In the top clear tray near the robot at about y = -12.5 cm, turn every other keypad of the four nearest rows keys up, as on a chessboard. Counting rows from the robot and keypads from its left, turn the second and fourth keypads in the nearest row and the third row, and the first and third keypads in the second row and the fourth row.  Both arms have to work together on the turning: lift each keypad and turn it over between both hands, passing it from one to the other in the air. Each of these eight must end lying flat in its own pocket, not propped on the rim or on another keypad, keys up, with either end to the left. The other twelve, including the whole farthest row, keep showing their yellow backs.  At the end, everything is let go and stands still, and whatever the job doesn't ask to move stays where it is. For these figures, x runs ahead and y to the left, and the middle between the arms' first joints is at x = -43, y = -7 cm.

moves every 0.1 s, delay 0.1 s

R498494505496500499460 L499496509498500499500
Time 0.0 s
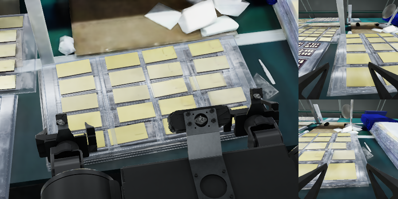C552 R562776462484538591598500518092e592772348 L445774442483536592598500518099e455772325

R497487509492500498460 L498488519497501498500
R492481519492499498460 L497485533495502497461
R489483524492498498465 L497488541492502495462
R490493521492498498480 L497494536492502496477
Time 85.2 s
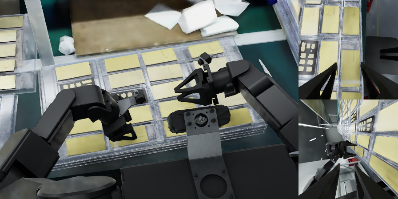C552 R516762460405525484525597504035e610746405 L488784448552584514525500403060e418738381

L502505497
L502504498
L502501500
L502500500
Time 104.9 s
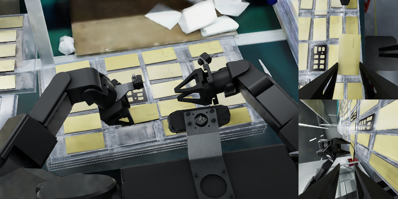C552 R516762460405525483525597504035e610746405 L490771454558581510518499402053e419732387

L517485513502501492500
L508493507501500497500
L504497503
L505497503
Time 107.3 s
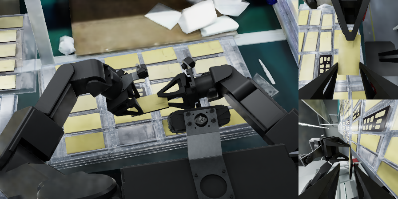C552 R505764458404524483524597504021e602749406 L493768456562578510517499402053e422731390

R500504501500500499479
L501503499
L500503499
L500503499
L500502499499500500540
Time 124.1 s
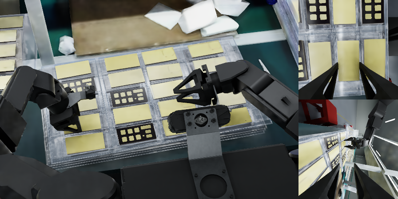C552 R516762460405526483474404496035e614737410 L450788456539592507518500402053e410716389

L501496502500500499505
L501491504
L500484507
L499477511
L513477509
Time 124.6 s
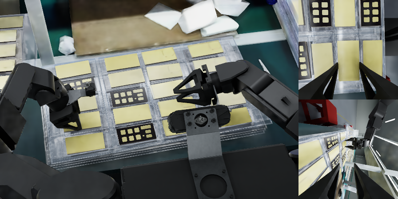C552 R516762460405526483474404496035e614737410 L451782458540592506518499402053e410715390

L526480504
L524491498
L530495497501503496500
L537496499501501494500
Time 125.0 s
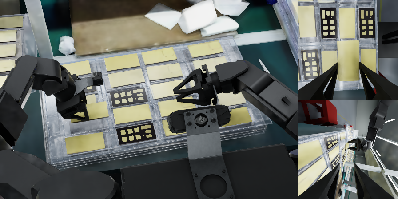C552 R516762460405526483474404496035e614737410 L457778459540591508520500402053e411714391

L546494497501503493500
L536499495501504495500
L540498496501504494500
L542496497501502493500
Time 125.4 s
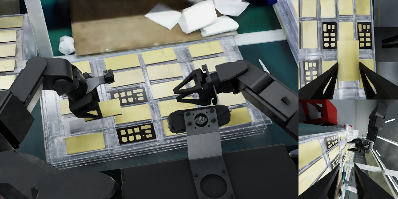C552 R516762460405526483474404496035e614737410 L468776459546588510520500402053e413716392

L550495496501503491500
L540496496500503493500
L536492496500502494500
L534488499501501494500
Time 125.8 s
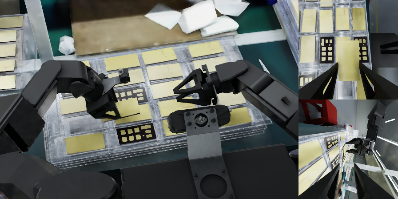C552 R516762460405526483474404496035e614737410 L479775458551585510520499402053e415719393

L537488497501503493500
L536490496501503494500
L527493496501502496500
L528488496500502495500
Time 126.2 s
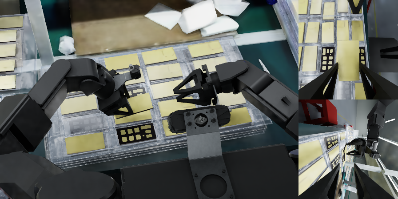C552 R516762460405526483474404496035e614737410 L488771458556582511520500402053e417720394

L534482497500502494500
L529485498501503496500
L520491497501503497500
L510496499
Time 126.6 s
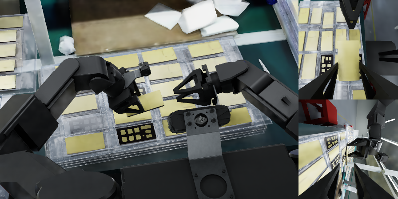C552 R516762460405526483474404496035e614737410 L494768458559580511519499402053e418721395

L508496499
L508496499
L508496499
L507497499
L506497499
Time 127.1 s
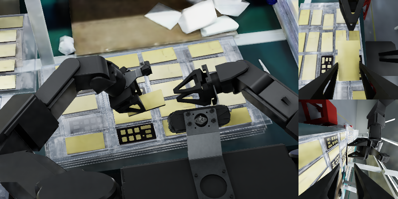C552 R516762460405526483474404496035e614737410 L495767458560579511518499402053e419721395

L504499500
L501499500
hold
hold
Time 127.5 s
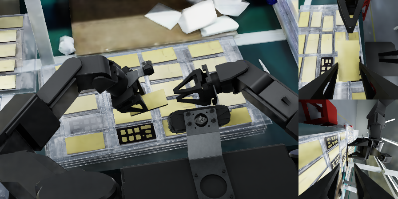C552 R516762460405526484474404496035e613738411 L496767457560579511518499402053e419721395

hold
R489504500
R480506499
R478507498
R478507497
R484509498
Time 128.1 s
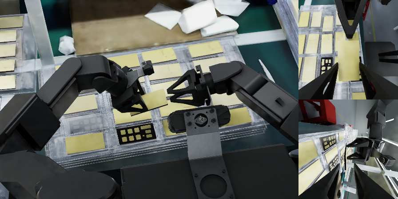C552 R510762459405525484475403496035e610739411 L496767457560579511518499402053e419721395

R486508499
R487507498
R487506498
R491506499
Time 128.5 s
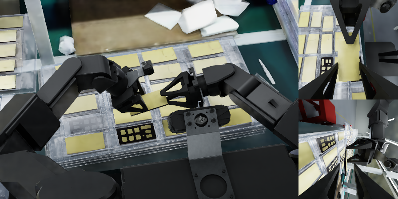C552 R506764459405525484475403496035e608740412 L496767457560579511518499402053e419721395

R494505500499499499465
R496505500499499499465
R496504500500499499479
R495502499
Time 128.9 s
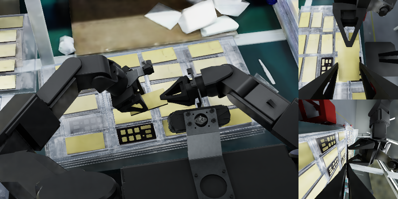C552 R506765459405526484475403496004e607740412 L496766458560579511518499402053e419721395

R495502499
R495502499
R496501498 L500501500500500501540
R497501498 L501501500500500500540
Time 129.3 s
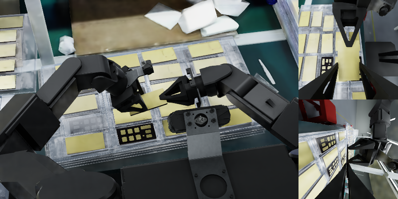C552 R505765459405526483475403496004e606740413 L496767458560579511519499402064e419721395

L501501500500501500532
R503501501 L500501500500500500512
R503500502
R503500501
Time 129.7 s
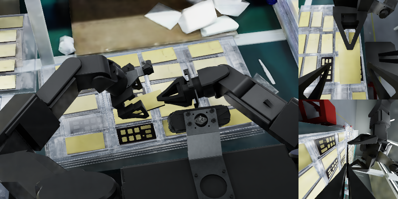C552 R504765458405526483475403496004e605740413 L496766458560579511518499402095e419721395

R502500501
hold
R500500500479506497496
R500500501457512493496 L500500499
R499494500454513493496 L500500498501500499500
R497486503455513494496 L499500498
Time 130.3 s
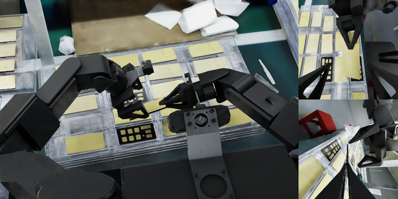C552 R506770458406529483466420550004e604741413 L496766458561579511518499402095e419721395

R494485503455513495496 L497502496500500499500
R494489505455514495496 L498502497
R499496508452515493496 L497502498
R500498509451517494496 L496501498500500499500
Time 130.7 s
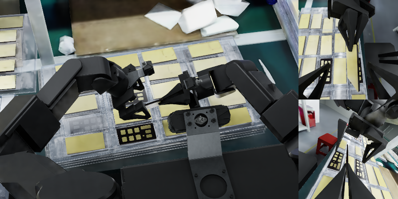C552 R505764458407531481474482595004e596745413 L497766457562577511518499402095e419722395

R498501507449518496496e492510493 L496501498
R501510501443518495496e523491501 L495504499
R513529493436512482496e539485503 L495505499
R516529492431512481496e534493495 L496504500
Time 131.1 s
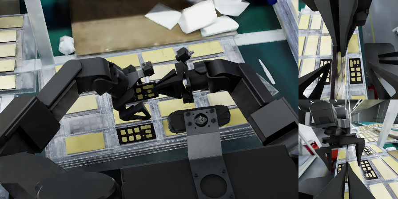C552 R502760464403521488497538592004e593748411 L497767457563577511518499402095e419722394

R507521481437509486496e522503488 L496503500
R497507478451507491496 L496502500
R494494486453510495496 L496502500
R496492491455510494496 L497502500
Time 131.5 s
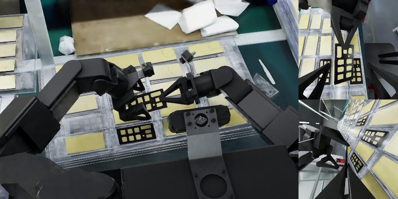C552 R504767460405527483524596516004e601747408 L497767456563577511517499402096e419723394

R499492494476505497496 L497502500
R501493498497501501496e499505495 L497501500
R502496500e499505495 L497501500
R501497500
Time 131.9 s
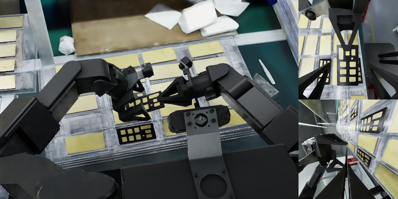C552 R505765460405527483526596505004e601748408 L497767456563577511518499402096e419723394

R500499497
R500499497
R500499498
hold
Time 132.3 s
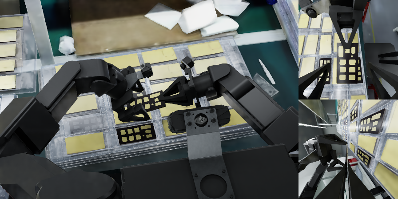C552 R505766459405526483526597504004e601748407 L496767456563577511518499402096e419723394

hold
hold
hold
hold
L500500502500499500471
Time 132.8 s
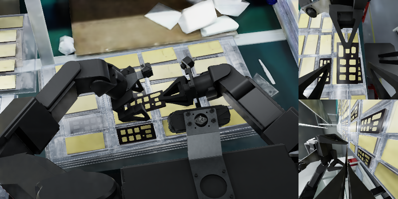C552 R505765459405526483525597504004e601748407 L496768456563577511518499402090e419723394

L500500503500498500471
L500499503500498500463
L500499501500499500481
L501500500500500500492
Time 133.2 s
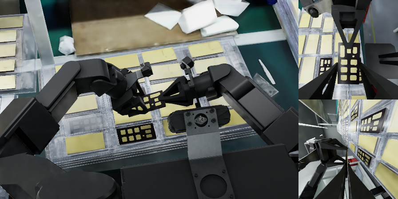C552 R505765459405526483525597504004e601748407 L496767457563577512519499402053e419723394

L501500500500500500494
L500500500500500500494
L501500500500500500494
R500500500500500500532 L500500500500500500504
R500500500500500500532
R500500500500500500524
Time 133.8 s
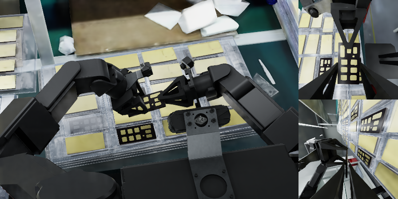C552 R505765459405526483525597504032e601748407 L496768457563577512519499402053e419723394

R500500500500500500506
hold
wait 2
R507498501
R513497502
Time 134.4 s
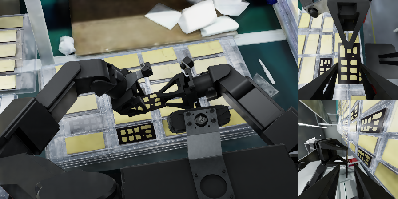C552 R505765459405525482525597504035e602748407 L496768457563577512519499402053e418723394

R526494505 L489500499
R538493508 L478501498
R531495514502503497500 L464504501499498504500
R514497516504503495500 L459507503499496507500
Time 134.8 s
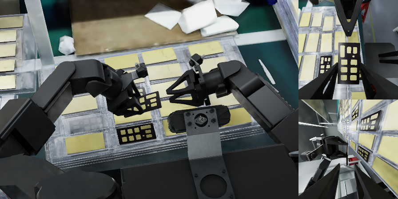C552 R515763461405527483526596504035e606746407 L488769456561579512520499402053e415721391

R502496514504501495500 L463506504499497507500
R500496517506502493525 L464506503498498508500
R500501519507503491525 L462505506499497508500
R500506516507502490514 L460506506499497508500
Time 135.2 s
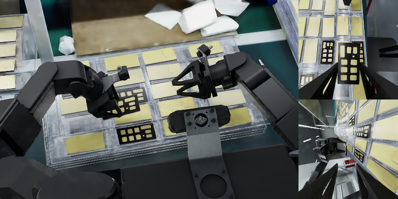C552 R515762467407536489535593512058e607743410 L474771457553584512523500403053e411718389

R502508518507503489500 L458510504498497509500
R503507519506503488500 L460511505498497509500
R503507519506503488500 L461509506498497508500
R503508523509504487500 L467515505499497506500
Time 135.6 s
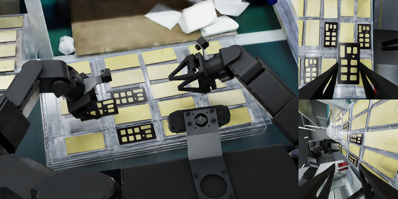C552 R515763473412548497547586518059e606740413 L461775458544589511525500403053e409716388

R504511525510505485500 L472523504499497504500e502506499
R503510525510505485500 L486523498
R501509525510504485500 L498522496
R500509525510504485500 L504518495
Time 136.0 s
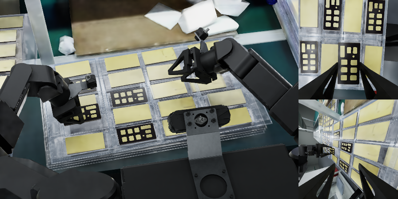C552 R516767483424564512565571527059e604735418 L452784457538592512527501404053e409717387

R501510526510505484500 L508511497
R502510525510505484500 L508506500
R502510525510504484500 L508504500
R502510525510504485500 L508503500
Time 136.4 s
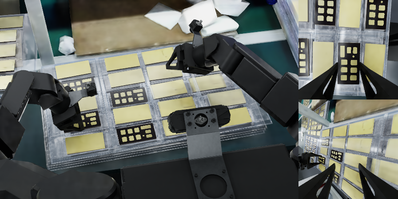C552 R516770492441576528580551531059e598731423 L452787456539592511527500404053e409719386

R503511526510505485500e480492511 L508501501
R504513525510506484500 L508500502
R503513524509506485500 L508500502
R503514522508503487500 L508500502
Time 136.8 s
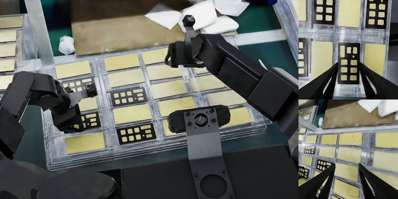C552 R516775503460580545591527531059e590729427 L453787456539591511527500404053e409719386

R504515520505503490500 L506500501
R508515515503503492500 L502500501
R508514507501502495500
R507511502501501497500
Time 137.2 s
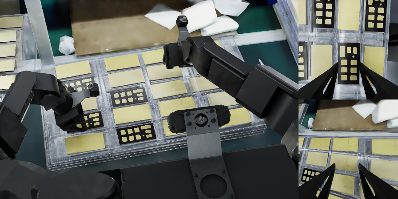C552 R517779507467580549593520530059e586728428 L453787456540591511527500404053e410719387

R506511500
R506510499
R506513497499500497500
R506514497
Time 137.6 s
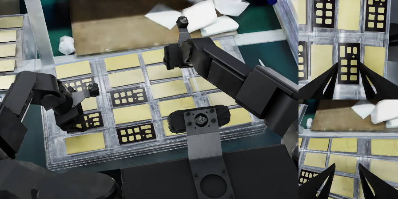C552 R517780506467580550593520530059e585728428 L454787456540591511527500404053e410719387

R506514497
R506513497
R506512498
R506509500
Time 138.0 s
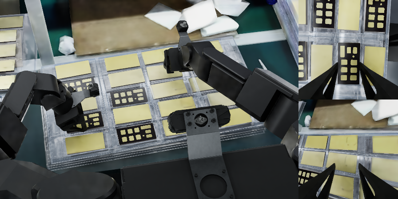C552 R517782506467580550593520530059e585729428 L454787456540591511527500404053e410719387

R506507500
R506507500
R505507500
R505507500
R506507500
R504505500
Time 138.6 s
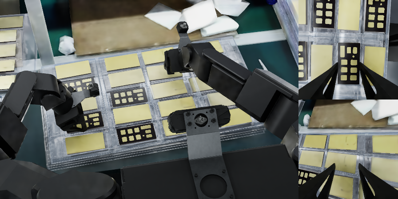C552 R517783505468581550593519530059e585729428 L454787456540591511527500404053e410719387

R503503500
R502502501
hold
hold
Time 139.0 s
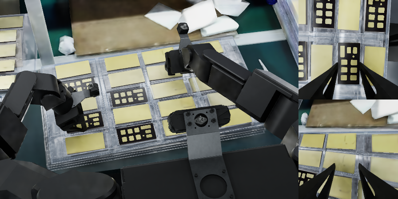C552 R518784506469581550594518530059e585729428 L454787456540591511527500404053e410719387

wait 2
R500500499 L500501499
R500501497 L501502499
R500502496 L501502499500501500514
R499504495 L501501499500501500513
